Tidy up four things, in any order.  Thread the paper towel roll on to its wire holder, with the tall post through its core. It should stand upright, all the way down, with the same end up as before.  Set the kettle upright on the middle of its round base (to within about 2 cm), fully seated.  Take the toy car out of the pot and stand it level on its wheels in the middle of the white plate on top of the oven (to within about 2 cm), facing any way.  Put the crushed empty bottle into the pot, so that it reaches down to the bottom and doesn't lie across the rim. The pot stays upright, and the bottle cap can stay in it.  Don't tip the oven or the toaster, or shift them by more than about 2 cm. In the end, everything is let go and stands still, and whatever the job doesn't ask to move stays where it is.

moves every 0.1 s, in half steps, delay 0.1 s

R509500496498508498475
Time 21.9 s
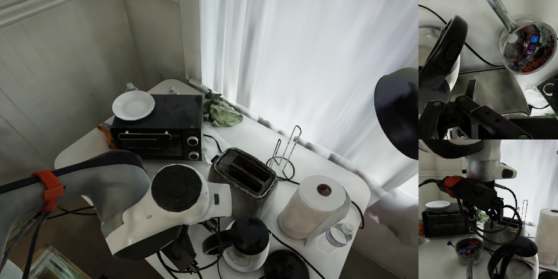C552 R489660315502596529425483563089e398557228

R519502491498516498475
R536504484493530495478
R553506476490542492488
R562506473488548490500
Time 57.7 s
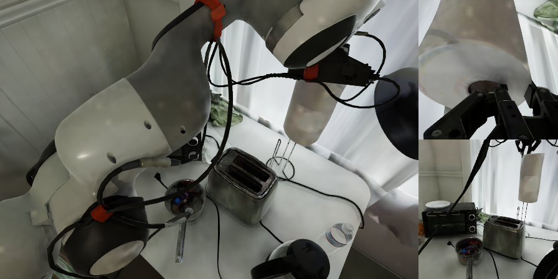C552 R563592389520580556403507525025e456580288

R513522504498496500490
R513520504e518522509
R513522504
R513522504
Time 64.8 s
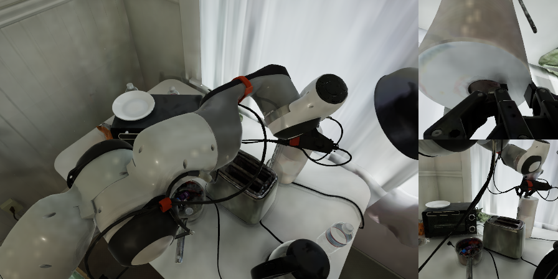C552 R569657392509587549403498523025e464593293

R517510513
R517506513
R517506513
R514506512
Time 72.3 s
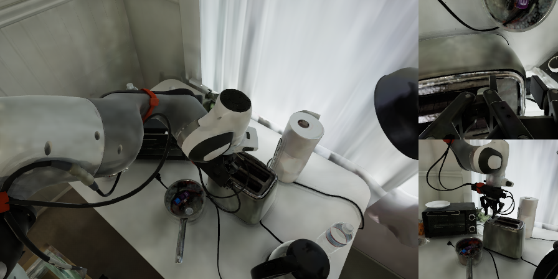C552 R504673357493599514427485567045e428558274

R434530485497504494500
R450522493499502494500
R446522491499502494500
R443524490497502492500
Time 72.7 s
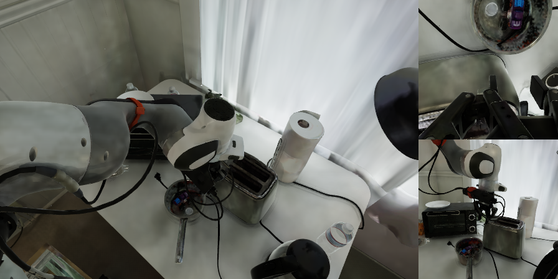C552 R494678353491599512430486570045e425557271

R439528488497504492500
R450520495497502492500
R457516497499502494500
R466512502499500494500
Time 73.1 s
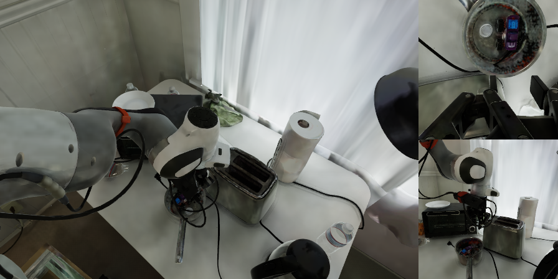C552 R485682349491599509432487572045e422556269

R472510503501500494500
R477508506501500492500
R481506509501500492500
R486504511501500492500
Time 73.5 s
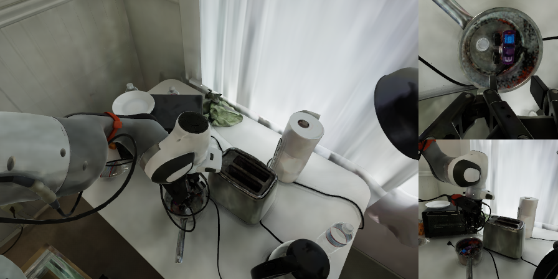C552 R479685346490599507434488574045e420555267

R490502514503498491500
R492502514503498491500
R493502516503498491500
R493500516501498494500
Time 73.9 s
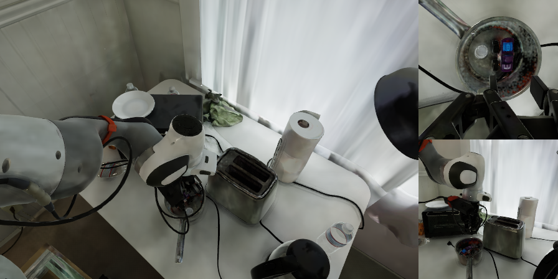C552 R476687345490599507434488575045e419555266

R497498517503498493500
R503496520503498491500
R508494521503496491500
R508492523503496491500
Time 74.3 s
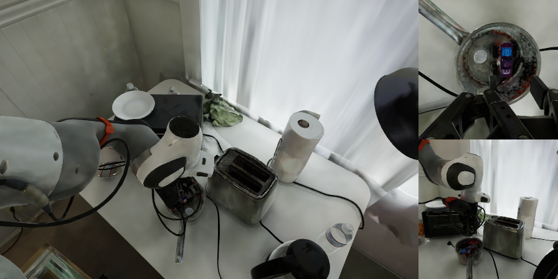C552 R474688344490599506435489575045e418554266

R508492523503496491500
R510492523503496491500
R507494519503496493500
R506496513
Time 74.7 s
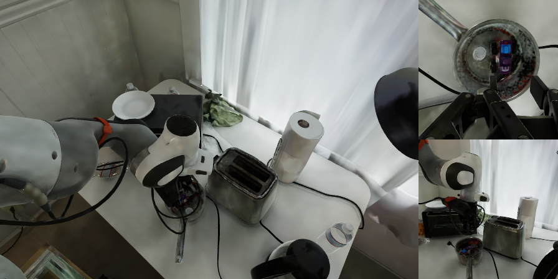C552 R474687346492599507434490574045e418554266

R507498507
R507498503
R506500501
R506500501
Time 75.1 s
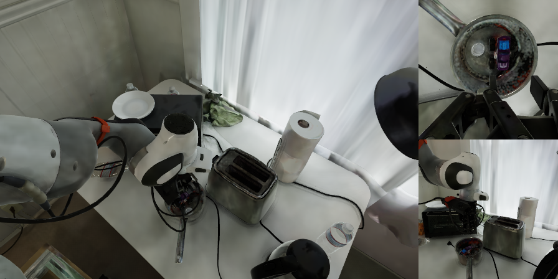C552 R475687347493599507433490574045e418554266

R504502499
hold
hold
hold
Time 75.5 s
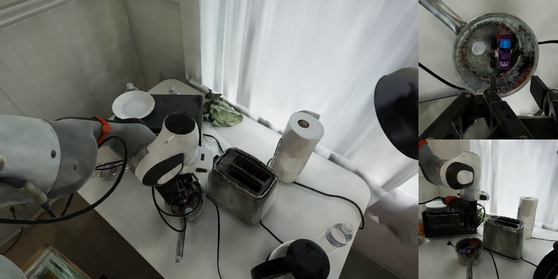C552 R475686347494599508433490574045e418555266

hold
R496522503
R494540503
R493568505
R491590506
R489582504
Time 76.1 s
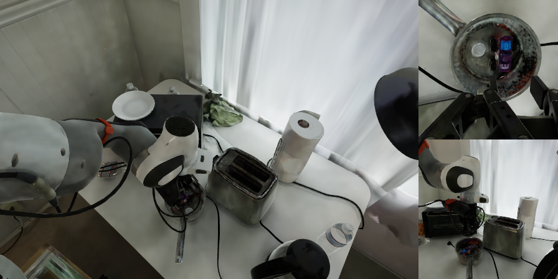C552 R475691347494600507433491574045e420555269

R487588504
R487584508
R489566508
R489562506
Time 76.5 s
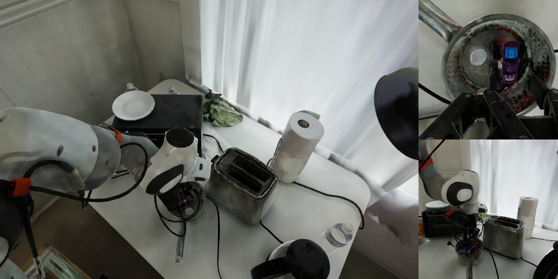C552 R474703348494600506433492574045e425558276

R491554506
R493548507
R495538505
R497532505
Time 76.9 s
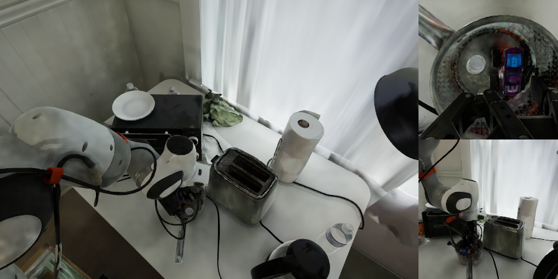C552 R473711348494600506433491574045e429561282

R497528507
R499524506
R499524508
R499520508
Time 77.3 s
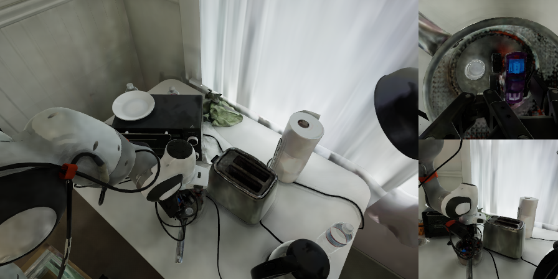C552 R472715348493600506433491574045e431563284

R499520506
R501520506
R501516506
R501512506
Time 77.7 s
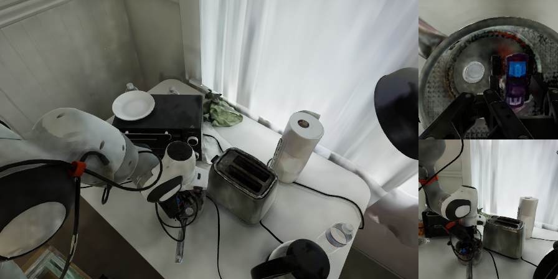C552 R472718348493600506433491574045e432564286

R501506506
R503504504
R503502504
R503502504504500501460
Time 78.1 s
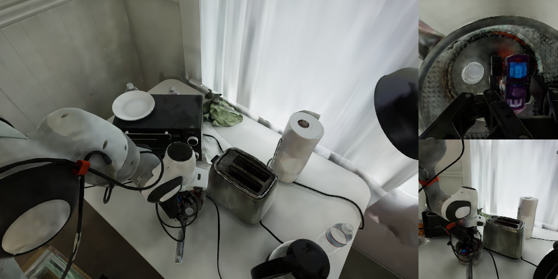C552 R472719349493600506433491574045e432565287

R500502502502500500460
R500502502502500500460
R500502500500500500469
R500500500500500500474
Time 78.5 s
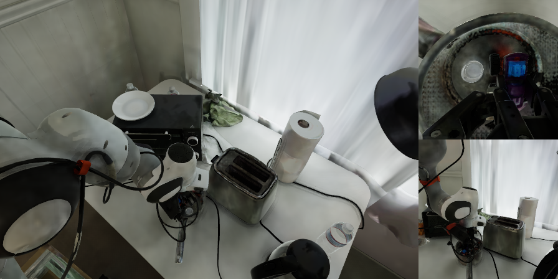C552 R472719349493599507433490574027e432565287

R498500500500500500474
R498500500500500500474
R498500500
R498500500
R498500500
R498500500
R500500498
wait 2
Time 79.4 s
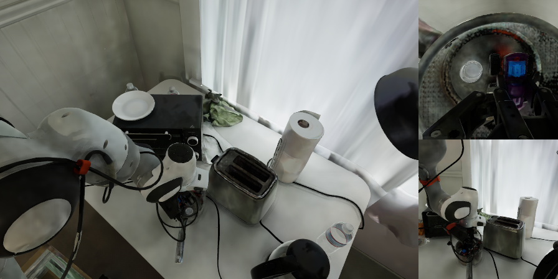C552 R472719349493599508433490574027e432564287

hold
R503486495
R505472493
R506434491
R506398491
R501362494
R495336497
R478332514496492501490
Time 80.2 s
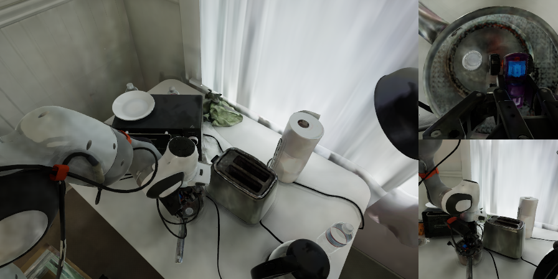C552 R474709350493599509433489573027e428561281

R465336531496486499490
R450348549496480499490
R442362563493476497490
R438374574493474497490
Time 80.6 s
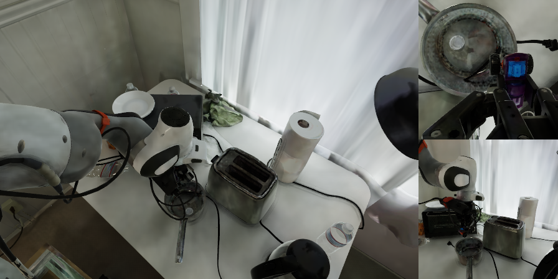C552 R469686358491599510427487567027e419556271

R439382580493474497490
R448404574491478497490
R457422567491482495490
R464438561491484495490
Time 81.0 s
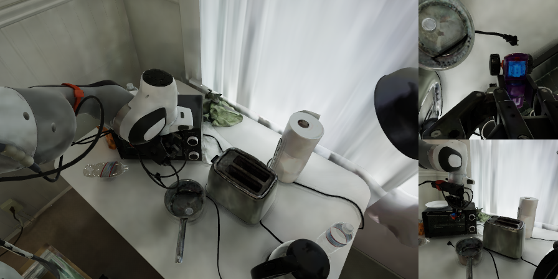C552 R458670371489599509418486555027e415555269

R479458544491490495490
R480468548491492495490
R479472554491492495490
R471470564491490495490
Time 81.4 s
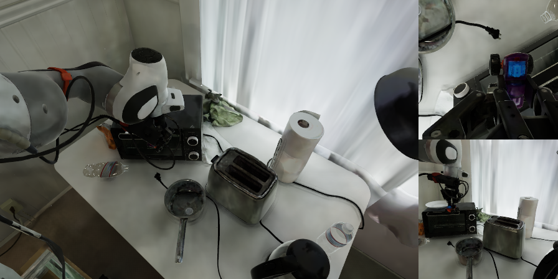C552 R451663380489599509413486548027e415555271

R479476552491494495490
R476478557491494494490
R476482559491494494490
R469480568491494494490
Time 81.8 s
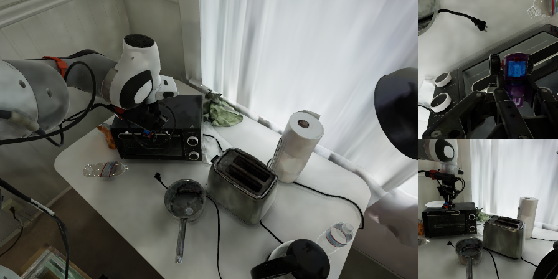C552 R445660389488599508410486542027e416557277

R478484557491496495490
R478484561491496495490
R479484565491494494490
R472482572491494494490
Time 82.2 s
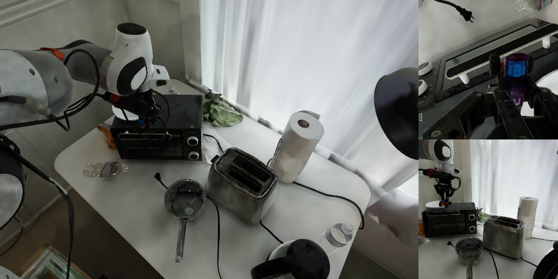C552 R438659399488599507408486537027e418559283

R480482558493496493490
R479482563493496493490
R479482567493496493490
R474480574493494493490
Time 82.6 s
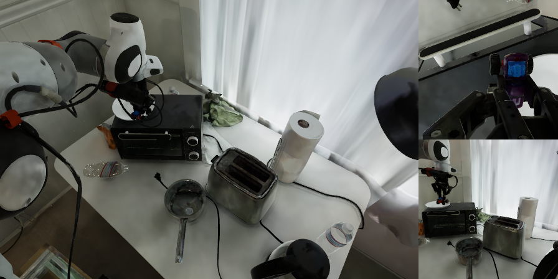C552 R432658409488599506406486532027e419563291

R481482562493498495490
R479486567493498495490
R483488564493498493490
R485488564495498493490
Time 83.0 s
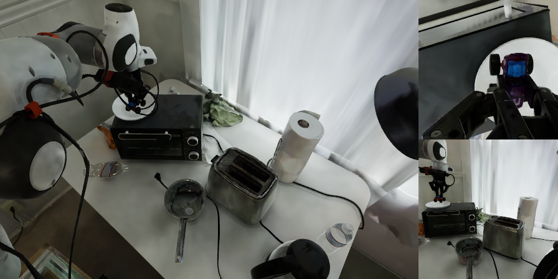C552 R425656418487599505405486527027e419567298

R486490559495498493490
R494498548495500493490
R501504538495504493490
R507506529495506493490
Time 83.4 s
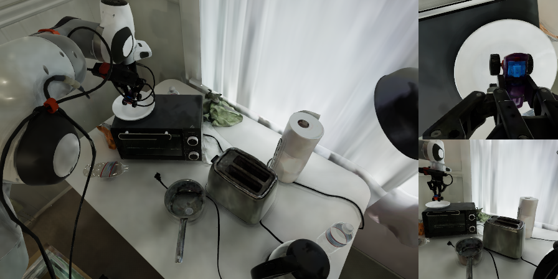C552 R420657427487599504404486523027e419573305

R510504521495506493490
R513502516495506493490
R512498512495506493490
R512498510495506493490
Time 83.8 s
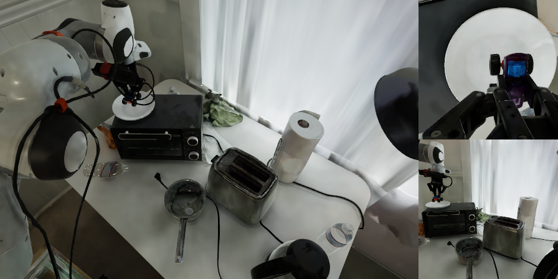C552 R419660430487599504403486522027e419576309

R512498510495506493490
R514496508495506493490
R517492503495506493490
R518490501495508493490
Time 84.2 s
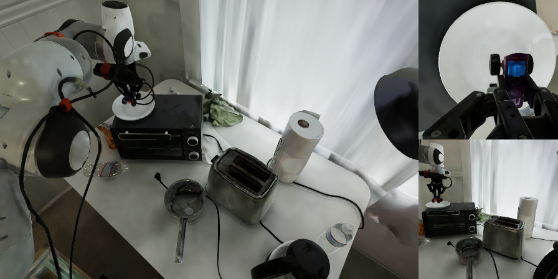C552 R417661432487599504403486522027e419578311

R520486498495508493490
R520486497495508493490
R519486495495506493490
R516488497497506494490
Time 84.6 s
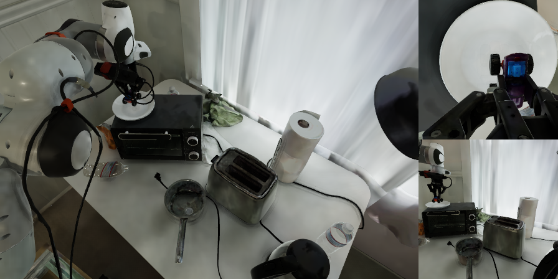C552 R418661432488599503404487523027e419579312

R512492498
R508498499
R504502499
hold
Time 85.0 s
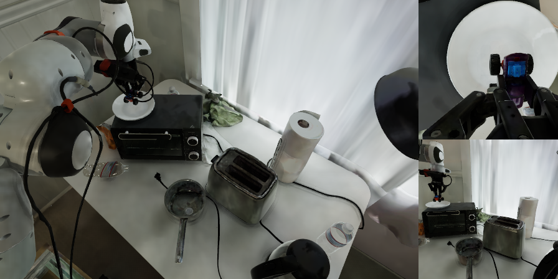C552 R420659432490599502404490525027e419579312

hold
hold
hold
hold
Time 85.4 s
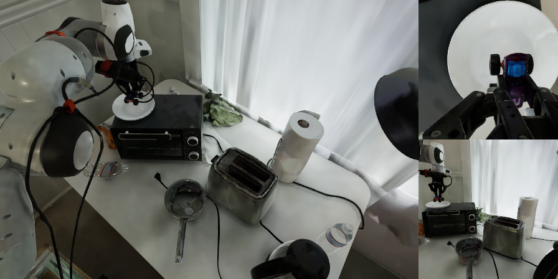C552 R420660432490599502404490526027e420579312

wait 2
R499508496
R497518492
R496528491
R496534491
R497532492
R497528494
R499526496
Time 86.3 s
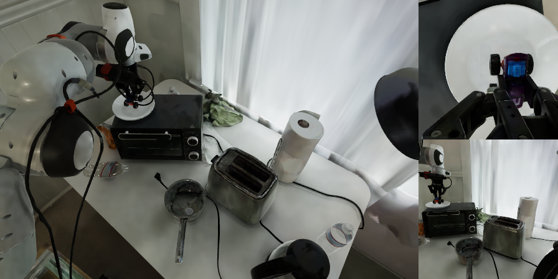C552 R419664431489599501404490525027e420579312

R500524498
R500526498
R502522500
R502518500
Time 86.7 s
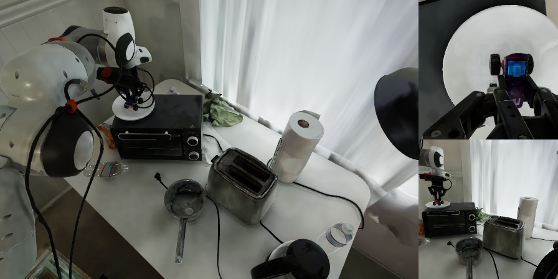C552 R419666431489599501404490525027e420579312

R502512500
R502508500
R502506500
R502506500
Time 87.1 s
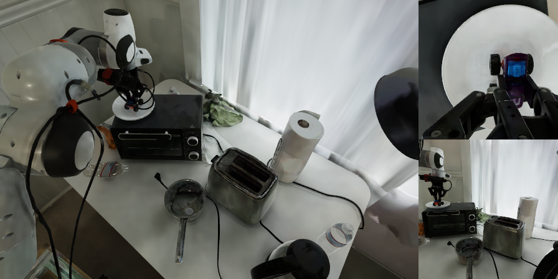C552 R419667431489599501404489525027e420580312

R502506498
R501502496
R501500494
R501500494
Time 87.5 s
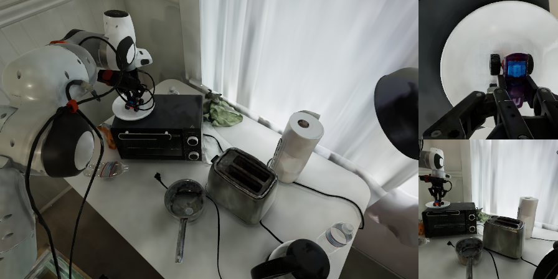C552 R419668432489599502404489525027e420579312

R501500494
R501500494
R501500496
hold
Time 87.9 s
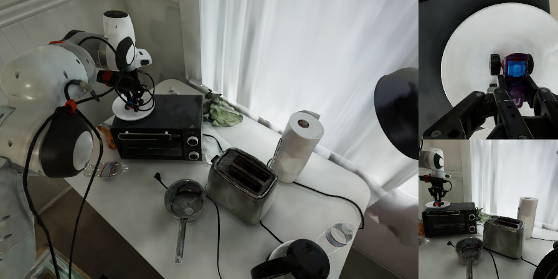C552 R419668431490599502404489525027e420579312

hold
R502500500500500500526
R502500500500500500526
R502500500500500500526
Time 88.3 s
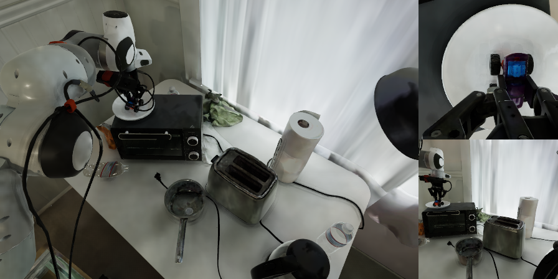C552 R419668431490599502404489525031e420579311

R500498502500500500517
R499496504500498500508
R499496504
R499496504
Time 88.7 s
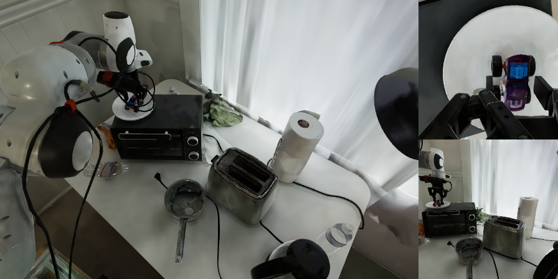C552 R419669430490599502404490526052e420579311

R499496504
R499496504
R499498504
hold
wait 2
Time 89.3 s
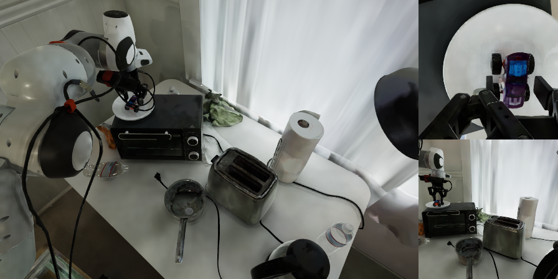C552 R419668431490599502404490525052e420579311

hold
hold
hold
hold
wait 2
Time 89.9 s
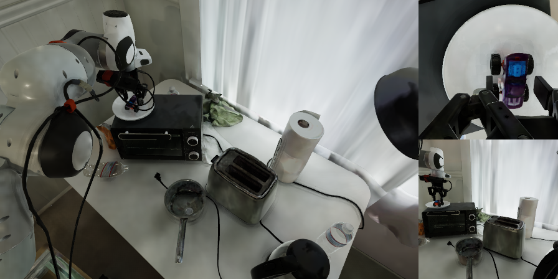C552 R419668431490599502404490525052e420579312

hold
hold
hold
hold
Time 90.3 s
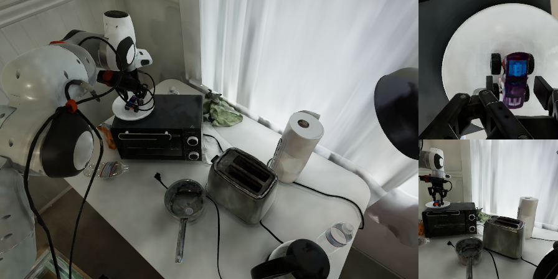C552 R419668431490599502404490525052e420579312

hold
R502480498
R504462497
R504432487500506500500
R502406477500510502500
R491422449499524506500
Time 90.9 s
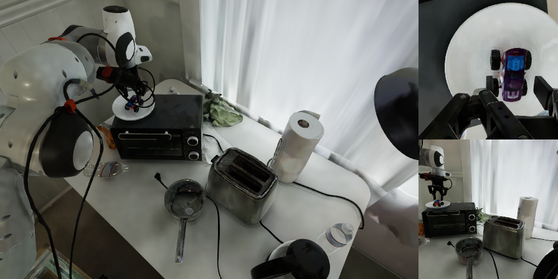C552 R420664431490599502404490525052e420578311

R479444425496538513500
R469482404495546515536
R466512388493550517536
R476520409496540513533
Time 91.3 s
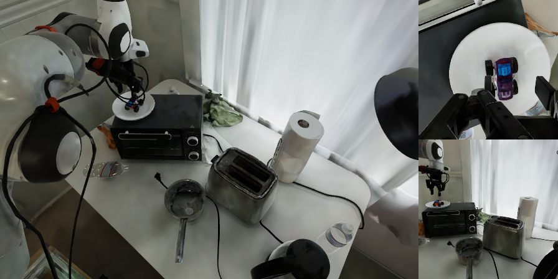C552 R417655424485599501409486538060e418573305

R476526409498542511523
R473528405500546512514
R476522421502538510500
R476524413500542510500
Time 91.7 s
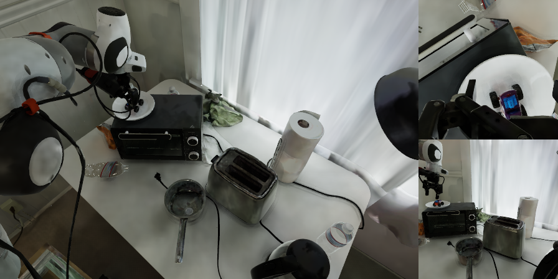C552 R414659414480598501417482554089e417566297

R475528407500546510500
R480522422499538508500
R477530417499542508500
R475538415498546511500
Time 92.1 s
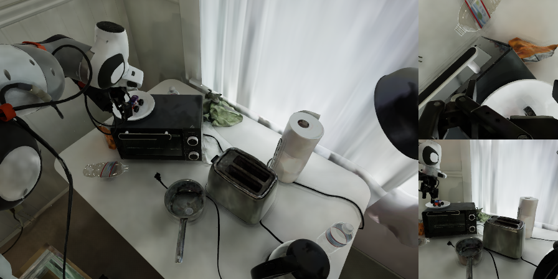C552 R410663405475597503428480566088e415562290

R481532428499540508500
R480542424500540510500
R480548420498544511500
R484544430499540508500
